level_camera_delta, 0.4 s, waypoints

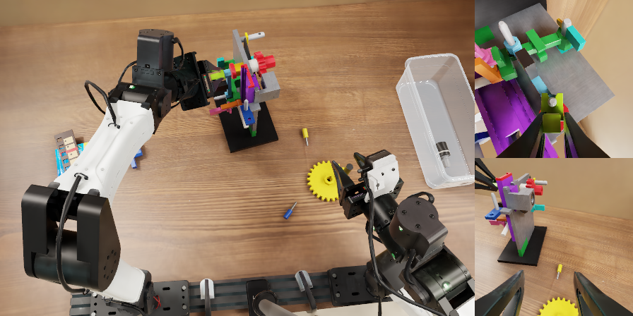R 201 681 261, -37 25 89, 92 -1 38, 44. L -48 685 457, 57 59 57, -25 -54 81, 16. Camera 891, -1 93 37, 100 1 0

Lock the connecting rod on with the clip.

R498553495471522496495 L500500501500500500506
